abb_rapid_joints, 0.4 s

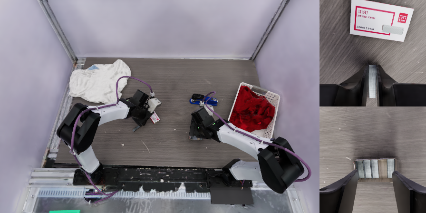R joints 35 72 33 -25 15 40, 214 -177 35, 49 5 -87, -10 -99 -11, 55. L joints -34 100 55 -21 6 14, 282 100 17, 27 -33 -91, -76 -65 1, 11. Camera -166 -1 948, 50 2 -86, 1 -100 -1
T_ROB_R: MoveAbsJ [35.1,72.0,32.9,-25.1,14.6,39.6], vmax, fine, tool0;
T_ROB_R: g_MoveTo 54.7;
T_ROB_L: MoveAbsJ [-34.5,99.5,54.6,-20.6,6.3,13.8], vmax, fine, tool0;
T_ROB_L: g_MoveTo 11.4;

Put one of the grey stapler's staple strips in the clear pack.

T_ROB_R: MoveAbsJ [40.3,75.0,41.8,-35.8,21.2,41.8], vmax, fine, tool0;
T_ROB_R: g_MoveTo 54.4;
T_ROB_L: MoveAbsJ [-34.7,99.8,54.7,-21.3,5.5,13.3], vmax, fine, tool0;
T_ROB_L: g_MoveTo 8.6;
